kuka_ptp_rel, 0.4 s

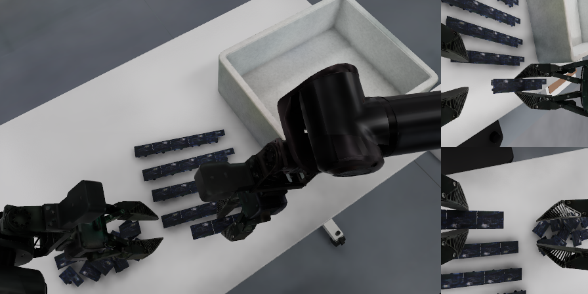R joints -50 -49 64 -126 -51 72 12, 355 -73 87, 12 40 -91, 95 -30 -1, 26. L joints -36 34 -44 -88 2 11 -78, 412 39 97, -21 -70 -68, -96 29 0, 38. Camera 172 55 834, 38 -25 -89, -55 -84 0

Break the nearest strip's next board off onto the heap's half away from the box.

R: PTP_REL {A1 -1.86, A2 -0.52, A3 1.99, A4 0.43, A5 -2.12, A6 -1.20, A7 -1.56}
R: GRIP(0.0)
L: PTP_REL {A1 2.55, A2 -2.29, A3 -2.69, A4 -6.38, A5 -2.41, A6 6.05, A7 3.76}
L: GRIP(42.1)
